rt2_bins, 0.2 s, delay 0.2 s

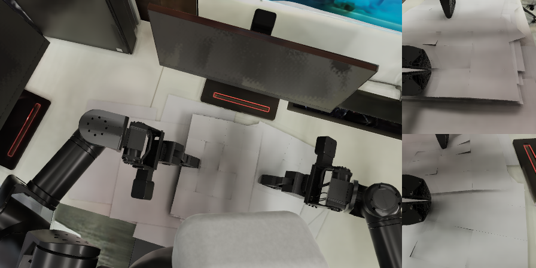R 285 -90 26, 3 59 -81, -4 -81 -59, 0. L 288 99 27, 0 -58 -82, 0 82 -58, 0. Camera 146 54 1129, 21 5 -98, 22 -98 0

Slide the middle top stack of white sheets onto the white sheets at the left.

0 128 128 128 128 128 128 255 128 131 128 128 128 128 255
